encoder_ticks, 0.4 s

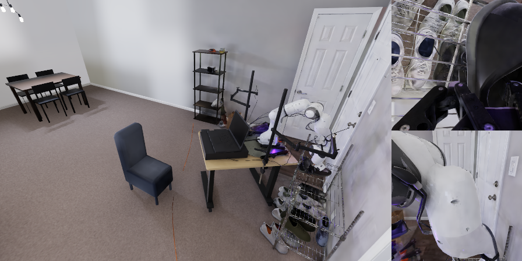R joints -56 51 3 -123 50 155 -80, 289 -325 -127, 19 33 -93, 34 86 38, 40. Camera -1028 -1585 1211, 9 85 -52, 99 -11 0
1414,2625,2085,651,2620,3814,1136,40

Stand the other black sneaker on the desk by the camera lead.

1416,2617,2083,644,2617,3812,1139,0
